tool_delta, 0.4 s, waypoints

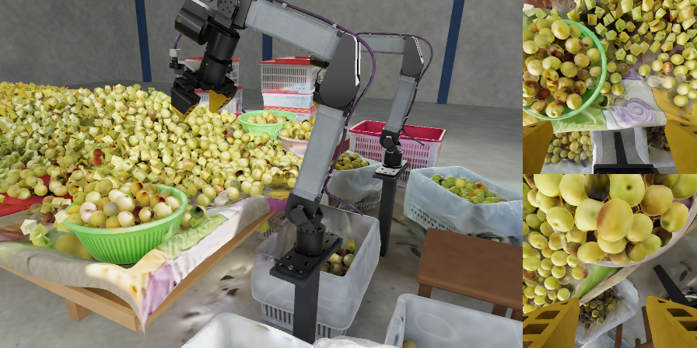R 248 247 1428, -20 98 8, 93 16 33, 53. L -142 153 835, -39 88 25, 54 0 84, 93. Camera 823, 0 34 94, 100 0 0

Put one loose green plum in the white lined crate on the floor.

R423355517513495493499 L500500500
